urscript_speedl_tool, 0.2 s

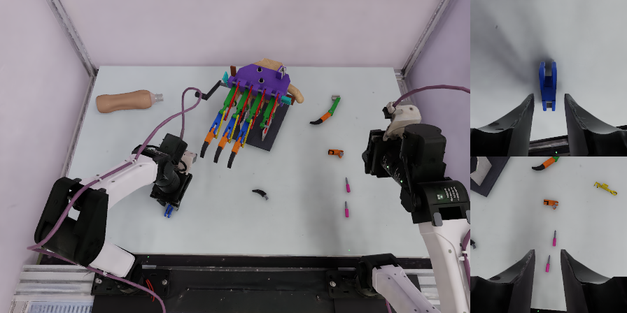R 308 691 411, -6 55 83, 100 0 7, 28. L -198 930 394, 5 99 15, 93 1 -37, 33. Camera 958, -1 86 51, 100 1 0

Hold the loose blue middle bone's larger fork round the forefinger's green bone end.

speedl(in_tool([0.000, 0.000, 0.000, 0.00, 0.00, 0.00]), a=5) # right
rq_move(169) # right
speedl(in_tool([0.000, 0.001, 0.026, 0.01, 0.01, -0.01]), a=5) # left
rq_move(154) # left
